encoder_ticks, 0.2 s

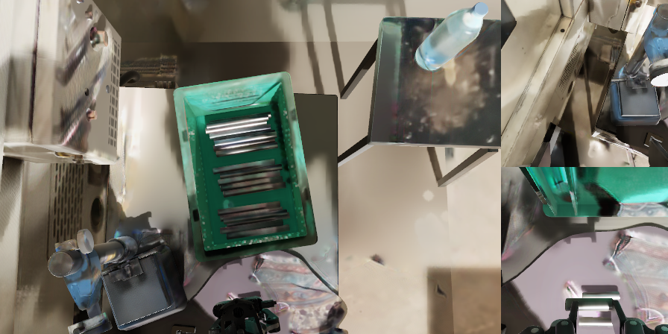R joints -42 -84 -138 -40 78 57, 397 -148 93, 24 -4 -97, -18 -98 -1, 34. L joints -77 -53 -113 -77 84 12, 363 225 427, 47 0 -88, 0 -100 0, 88. Camera 572 -242 1020, 11 -2 -99, -34 -94 -2
1568,1093,478,1594,2936,2701,34,1177,1445,766,1171,3000,2181,88

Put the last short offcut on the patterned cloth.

1647,1080,370,1679,2949,2784,15,1177,1445,766,1171,3000,2181,88
